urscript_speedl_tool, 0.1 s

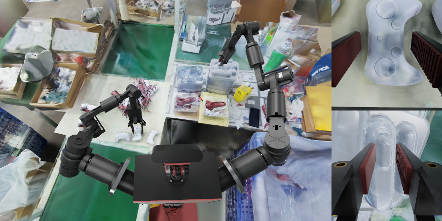R 379 1033 939, -2 97 25, -6 -25 97, 25. L -230 1292 510, 3 88 -47, -100 0 -6, 61. Camera 1318, -2 88 47, 100 2 0

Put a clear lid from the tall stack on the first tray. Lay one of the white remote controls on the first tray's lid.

speedl(in_tool([0.000, -0.002, 0.007, 0.00, 0.00, 0.00]), a=5) # right
rq_move(175) # right
speedl(in_tool([-0.002, 0.000, 0.003, 0.00, 0.00, 0.00]), a=5) # left
rq_move(65) # left
